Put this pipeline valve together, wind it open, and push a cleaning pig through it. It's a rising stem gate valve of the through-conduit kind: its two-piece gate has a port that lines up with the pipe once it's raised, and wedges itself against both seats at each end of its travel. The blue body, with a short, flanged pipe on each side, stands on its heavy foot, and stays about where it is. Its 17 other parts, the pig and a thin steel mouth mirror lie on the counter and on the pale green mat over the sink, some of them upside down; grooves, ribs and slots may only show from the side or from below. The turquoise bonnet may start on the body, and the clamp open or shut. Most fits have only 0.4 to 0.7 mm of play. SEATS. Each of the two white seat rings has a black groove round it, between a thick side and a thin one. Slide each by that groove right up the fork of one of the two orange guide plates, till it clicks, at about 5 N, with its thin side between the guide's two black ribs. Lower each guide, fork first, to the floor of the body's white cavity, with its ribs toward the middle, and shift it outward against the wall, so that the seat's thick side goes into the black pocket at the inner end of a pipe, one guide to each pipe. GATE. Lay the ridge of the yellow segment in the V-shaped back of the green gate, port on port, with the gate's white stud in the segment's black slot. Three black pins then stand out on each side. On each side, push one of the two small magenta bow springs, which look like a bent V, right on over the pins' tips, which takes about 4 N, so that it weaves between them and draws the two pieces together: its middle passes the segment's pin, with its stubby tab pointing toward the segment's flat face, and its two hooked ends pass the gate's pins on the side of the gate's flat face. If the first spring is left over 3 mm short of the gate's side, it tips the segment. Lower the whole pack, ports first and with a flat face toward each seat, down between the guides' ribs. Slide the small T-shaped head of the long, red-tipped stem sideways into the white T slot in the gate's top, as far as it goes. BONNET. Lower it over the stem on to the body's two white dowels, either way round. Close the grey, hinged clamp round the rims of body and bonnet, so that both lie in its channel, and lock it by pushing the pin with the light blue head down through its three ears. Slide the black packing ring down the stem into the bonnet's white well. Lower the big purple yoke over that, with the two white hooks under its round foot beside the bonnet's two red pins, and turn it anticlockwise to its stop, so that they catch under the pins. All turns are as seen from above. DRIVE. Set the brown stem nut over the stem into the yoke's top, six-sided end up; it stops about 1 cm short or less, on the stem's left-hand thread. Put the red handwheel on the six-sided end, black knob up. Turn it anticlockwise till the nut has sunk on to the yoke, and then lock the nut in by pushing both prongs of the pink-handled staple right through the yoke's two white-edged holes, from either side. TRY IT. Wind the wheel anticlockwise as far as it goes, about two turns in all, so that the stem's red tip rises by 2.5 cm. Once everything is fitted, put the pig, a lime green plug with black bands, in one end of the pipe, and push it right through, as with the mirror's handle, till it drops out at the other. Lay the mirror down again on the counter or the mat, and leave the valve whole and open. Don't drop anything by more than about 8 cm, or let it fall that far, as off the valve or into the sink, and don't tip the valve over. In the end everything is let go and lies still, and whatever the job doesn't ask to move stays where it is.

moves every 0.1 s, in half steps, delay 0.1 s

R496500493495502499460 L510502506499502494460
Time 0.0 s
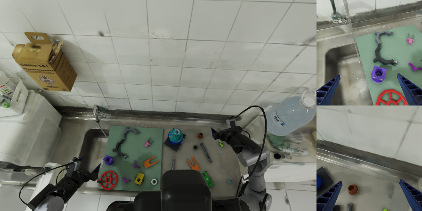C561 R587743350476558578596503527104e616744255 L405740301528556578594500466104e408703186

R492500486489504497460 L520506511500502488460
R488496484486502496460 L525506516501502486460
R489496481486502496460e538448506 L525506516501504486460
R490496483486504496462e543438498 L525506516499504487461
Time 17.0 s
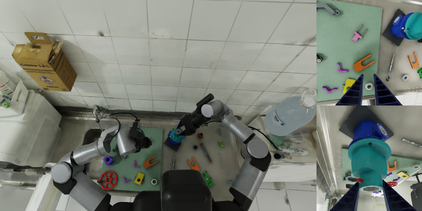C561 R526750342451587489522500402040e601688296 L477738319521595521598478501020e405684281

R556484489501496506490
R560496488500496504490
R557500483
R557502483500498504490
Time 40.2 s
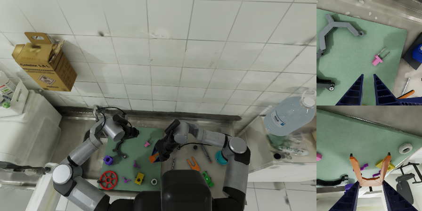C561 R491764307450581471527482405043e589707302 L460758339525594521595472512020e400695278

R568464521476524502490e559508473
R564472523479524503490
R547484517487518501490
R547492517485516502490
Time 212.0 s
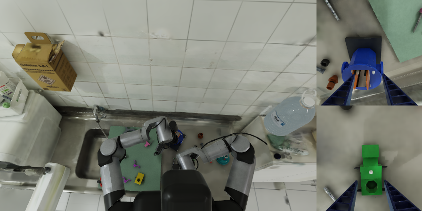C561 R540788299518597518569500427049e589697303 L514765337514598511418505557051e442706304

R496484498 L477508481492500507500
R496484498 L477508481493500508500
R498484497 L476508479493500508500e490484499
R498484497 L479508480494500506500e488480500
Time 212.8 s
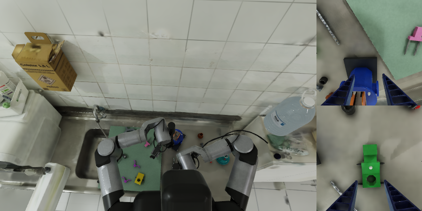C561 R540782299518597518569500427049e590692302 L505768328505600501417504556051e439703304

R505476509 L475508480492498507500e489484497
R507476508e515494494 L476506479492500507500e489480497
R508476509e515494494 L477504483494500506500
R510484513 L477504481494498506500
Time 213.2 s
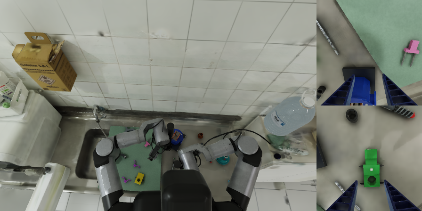C561 R542777301518597518569501427049e593690301 L501769324501600496417503555051e437702303

R515490519 L476506482494498506500
R516492521 L476506479494498506500
R517494518 L476506479494498506500e488480495
R517494518 L476506479493498504500e488476495
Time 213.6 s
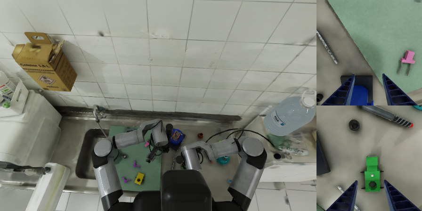C561 R545775305519597519569501428049e597689299 L496771319497600490416503554051e435701303

R517494518 L477504483494498506500
R515494519 L477504481494498506500
R515504519 L477504481494498506500
R514512517 L477504481494496506500
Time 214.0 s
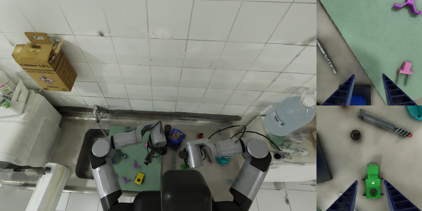C561 R548775309518597518569501428049e600688297 L492771316494599486415502553051e433698302

R516516516 L476506479493496504500e491482496
R519514517 L476506479493498504500e490478494
R519516517 L476504482494498506500
R517516518 L479504480494496506500
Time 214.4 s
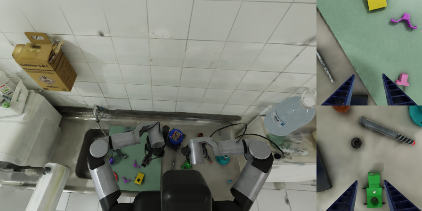C561 R552778313518597519569501428049e603690295 L488772312491598481414502551051e431696301

R516516516 L477504481494496506500
R514514513 L478506478491496505500
R509514508 L477508476491496505500
R508514509 L478508478493496504500e493482495
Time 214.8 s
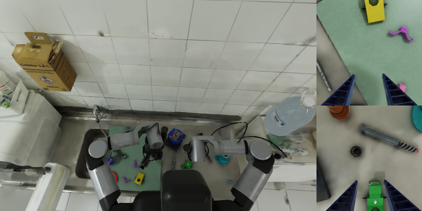C561 R554781316518597518569501427049e605691295 L484773307489596476412502548051e430696301

R509514508 L478506478494496506500e493478495
R508514507 L476504482494496506500
R508514507 L478506478493496504500
R507516508 L478508478493496504500
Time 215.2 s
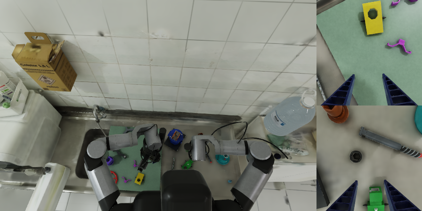C561 R556783318518597518569501427049e605693294 L480775303487595471411501546051e428694300

R505510504e505514497 L480508477492496507500
Re505510497 L477508476492494507500e495488496
L480508477493496504500e494486497
L481506483493496504500
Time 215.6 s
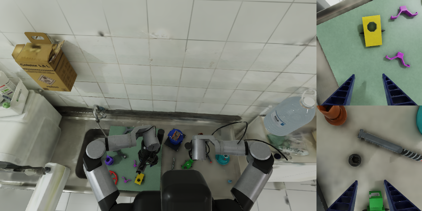C561 R557785318518597518569501427049e606694294 L476777298484592465410500543051e427694299

L486506483493496504500
L484506484495496503500
L485504486495496503500
L487504485495496503500e498488497
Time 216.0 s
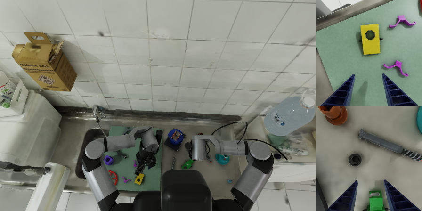C561 R557785318518597518569501427049e606694294 L473777295483591461409500541051e425694299

L488504486497496502500e499486498
L493502495
L494502494499498503500
L493502492498498504500
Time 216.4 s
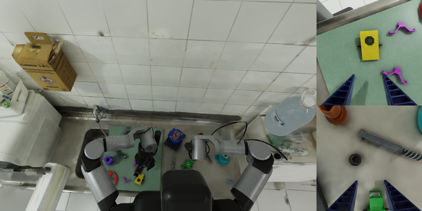C561 R557785318518597518569501427049e606694294 L471778293483590459408500539051e425693298

L492504491
L495504491497498502500
L495504491
L493502492497498502500
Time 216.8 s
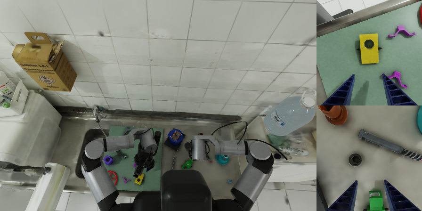C561 R557785318518597518569501427049e606694294 L470779292482589458407499538051e425693298

L493502492e502488499
L494504494498498501500e502484499
L494502497498498501500
L494502494
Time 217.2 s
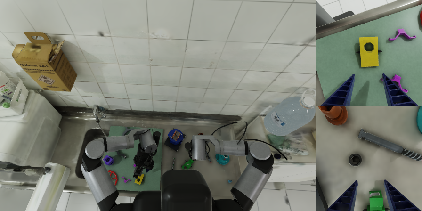C561 R557785318518597518569501427049e606694294 L469780290482588456407499537051e425692298

L495502496498498501500
L494502494
L493502492497496502500
L493502492
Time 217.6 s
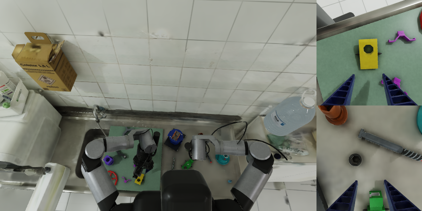C561 R557785318518597518569501427049e606694294 L469780289482587454407499536051e425691298

L494504494e503488501
L495502496e504486500
hold
hold
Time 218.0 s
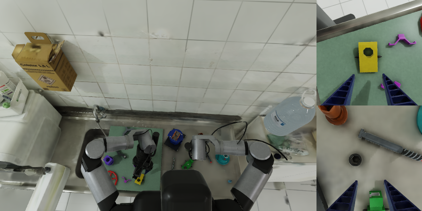C561 R557785318518597518569501427049e606694294 L468781289482587454407499535051e425690298

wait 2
L498506497
L499512494
L498514492
L498512492
